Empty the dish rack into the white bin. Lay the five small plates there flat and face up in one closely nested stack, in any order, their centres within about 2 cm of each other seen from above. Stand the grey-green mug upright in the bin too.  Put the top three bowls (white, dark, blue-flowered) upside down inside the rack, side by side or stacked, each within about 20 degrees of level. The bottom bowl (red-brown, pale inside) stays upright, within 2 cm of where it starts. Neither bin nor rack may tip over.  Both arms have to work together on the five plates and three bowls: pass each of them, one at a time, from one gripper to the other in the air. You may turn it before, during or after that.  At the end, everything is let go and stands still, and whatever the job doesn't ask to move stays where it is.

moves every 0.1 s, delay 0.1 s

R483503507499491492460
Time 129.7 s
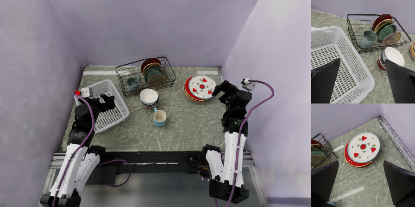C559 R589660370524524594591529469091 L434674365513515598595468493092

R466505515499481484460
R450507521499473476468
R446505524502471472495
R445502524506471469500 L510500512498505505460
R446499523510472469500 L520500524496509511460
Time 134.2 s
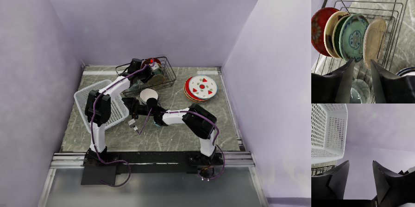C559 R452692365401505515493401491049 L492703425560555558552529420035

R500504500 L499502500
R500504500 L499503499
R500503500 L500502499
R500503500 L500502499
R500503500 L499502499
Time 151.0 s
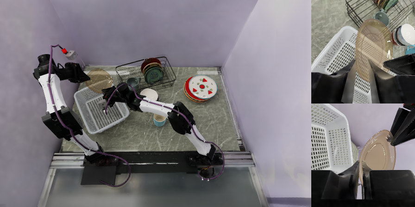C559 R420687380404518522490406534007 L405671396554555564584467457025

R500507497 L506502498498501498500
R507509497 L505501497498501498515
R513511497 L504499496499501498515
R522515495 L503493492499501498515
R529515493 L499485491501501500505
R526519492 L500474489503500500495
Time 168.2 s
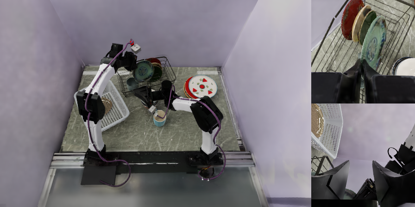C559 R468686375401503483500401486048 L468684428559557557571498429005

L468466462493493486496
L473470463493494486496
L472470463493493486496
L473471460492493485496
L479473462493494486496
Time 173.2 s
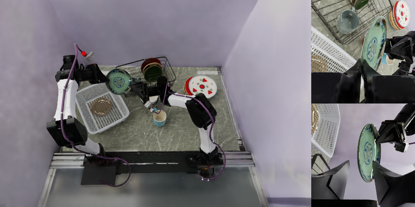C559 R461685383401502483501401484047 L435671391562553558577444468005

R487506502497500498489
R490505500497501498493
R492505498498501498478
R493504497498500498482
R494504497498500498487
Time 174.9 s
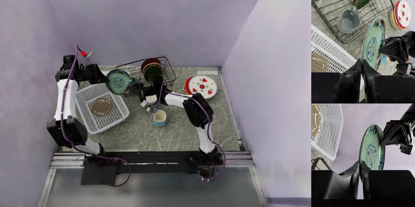C559 R457689384402505483497401489006 L434671392562553558577445469022

R501492500502500502495
R501490499503500502495 L500501498
R501490499503500502495 L500501498
R501490499503500502495 L500501497
R501491499503500502495 L496497495
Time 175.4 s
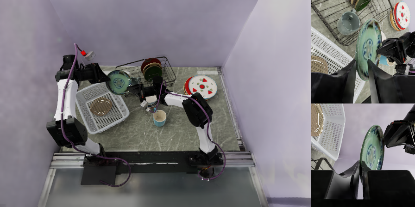C559 R457689384402505483497401489006 L434670392562552559577445468024

R501491499 L492493493
R501492499 L483484490
R501493499 L476475486
R501493499 L472470484
R501493499 L473476482495502500500
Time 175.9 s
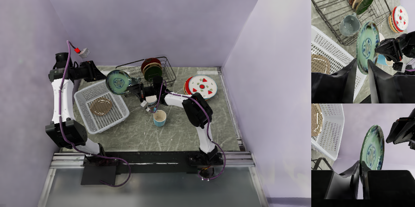C559 R457688384402505483497401488006 L428659390559549564579448467024

R488499499495503498495 L487492487492503499500
R475505500489505495495 L500503491490504498500
R464510499483508492495 L507512493490504498500
R456514498480508490495 L505511496492503498500
R455526498476510488495 L503511498494502499500
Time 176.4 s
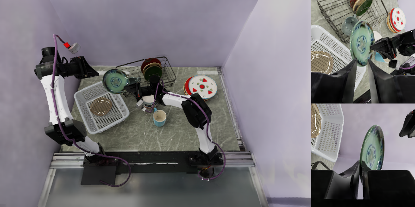C559 R450685382401505487495400495006 L425653386560551562578447468024

R456539502474512485495 L502511500494502499500
R458550503472514482495 L502511501495502500500
R459552501472514481495 L502511501495502500500
R461549498473514482495 L501510501496502500500
R462546495475514482495 L500507501497501500500
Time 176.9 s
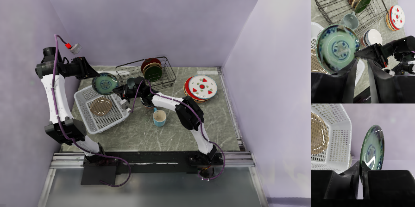C559 R433690380402517496483404521006 L426655386561552559577445469024

R462546492476515482495 L499503500
R463548490477516482495
R466554487478516482495
R471556487480515483495
R479554490483513484495
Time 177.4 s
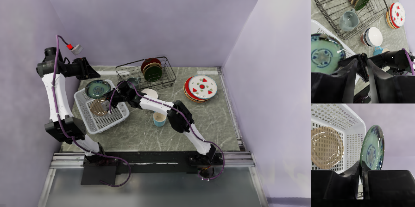C559 R418698375405532506474414544006 L426656386562553558577444469024

R487551495487511487496
R492546499490509490495
R495540500493507493495
R494534500495505495495
R492528497496504496496
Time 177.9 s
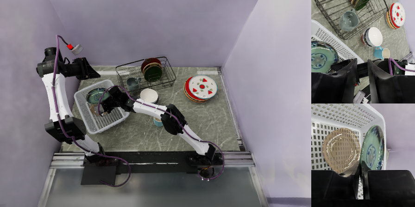C559 R415710374411543511469423556006 L426656386562553558577444469024

R491523496497502497496
R490521495497502498496
R491522495497501498495
R492523495497502498496
R493523496497501497496
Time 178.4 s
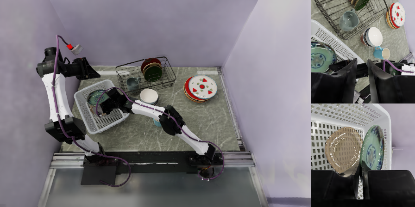C559 R413713374412545513470424557006 L426656386562553558577444469024

R494521496497501498495
R494518496
R495515496
R495515496
R495514496
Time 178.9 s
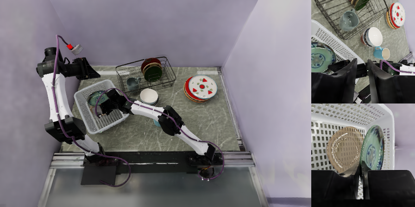C559 R413715374412546513469425559006 L426656386562553558577444469024

R495514496
R496509497
R498502499
R499495501
R500492502
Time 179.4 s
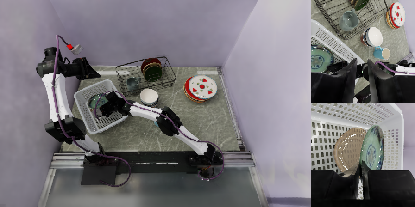C559 R412721372413548512468427560006 L426656386562553558577444469024

R500492502
R500493502
R500493502
R500493502
R500493502
R500494502
R500494502
R500494502
R500495501
R500495500
R500495500
R500495500
R500496500
R500496500
R500496500
R499503500501500499496
R497509499502500497496
R496517499502501496496
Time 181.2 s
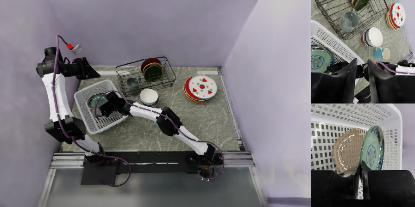C559 R412719372413547513469426560006 L426656386561553558577445469024

R497526499502501494496
R499541496501500491496
R501555494499500489496
R502561493498499488496
R503561493498499487496
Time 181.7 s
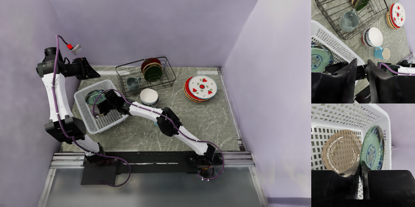C559 R410716374412545516472423557006 L426656386561553558577445469024

R503553493498499489496
R503544494499499490496
R502541494497499491514
R501543494495499490507
R502548494494499489510
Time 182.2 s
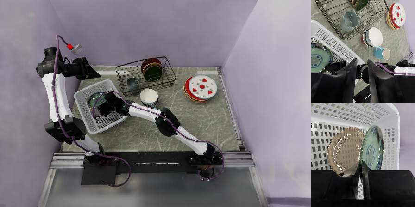C559 R409717375412545517471423557015 L426656386561553558577445469024

R506563492491499486500
R510575490489499483506
R513583488489499481505
R515584488489499481500
R515582488489499481500
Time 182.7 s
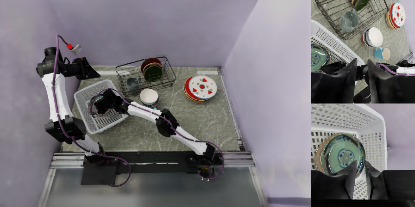C559 R407713376411542518474421555020 L426656386561553558577445469024

R515579488489499482500
R515579488489499482500
R514574489490499483500
R513562489490499485500
R510543490491499489500
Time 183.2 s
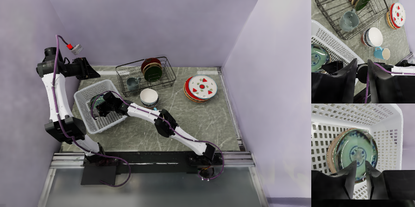C559 R409728374416553514465428560020 L426656386561553558577445469024

R507519491492499493500
R503496492494500497500
R504492490493500497500
R505493489493500497500
R506494487492500496506
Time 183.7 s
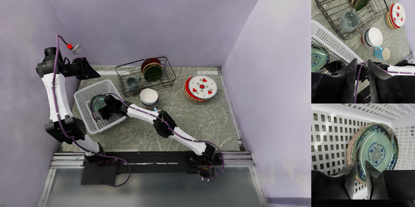C559 R412734372421560509459436566020 L426656386561553558577445469024

R506492485491500496506
R509493483489499495507
R511497481488499494500
R511492480490499495500
R512485479491499495500
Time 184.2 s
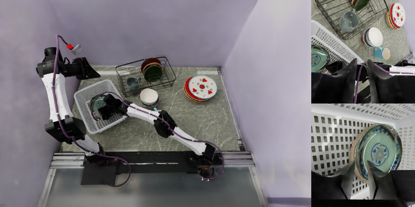C559 R412733370421561507459440569027 L426656386561553558577445469024

R516471480493498498521 L506508511503503503500
R520457483496497500521 L512515523506505507500
R516439491500496506515 L516522532507507509500
R513421505505495513500 L519526537508508511500
R505428510507496515500 L509521531507505508500
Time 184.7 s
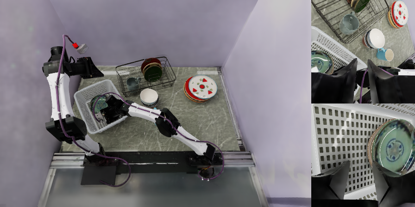C559 R420731363426568499453450573048 L431658391562553558578452461024

R507430517509495517500 L508527535507505509500
R510431525511495518500 L509531537506505509500
R517432530513494519500 L516535541508507511500
R521427534516494522500 L521537543509508511500
R511430527515494520500 L513530534507506509500
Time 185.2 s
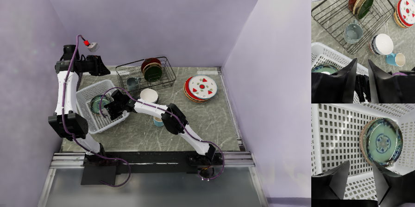C559 R428722368421561498455444570048 L438665401561554558579463450024

R510429525516494521500 L511528534508505509500
R511431524518493521500 L514528535509505510500
R523437526519492520500 L521533538510507511500
R527436529520493521500 L526537539510508511500
R531436535522494521500 L526538540511507510500
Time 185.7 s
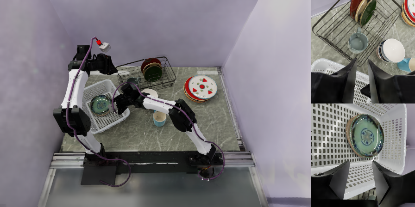C559 R436713375413548498461431560048 L446672411561553559577477441024

R532438532523494521500 L525537540512507510500
R529440526523493520500 L525534538512506510500
R530443522524492519500 L527533538513506510500
R532443521525493519500 L529535536513506510500
R532444519526493518500 L529536535513506509500
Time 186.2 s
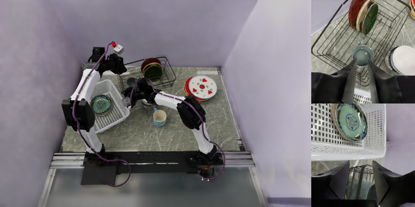C559 R449707386406535501469417547048 L456681422561551560573493432024

R534444517526493518500 L530537534513506509500
R534444516527493517500 L530537533513505508500
R536448515527494516500 L530536532512505508500
R540452517527496515500 L531536531512505507500
R542456516526497513500 L531536530512504507500
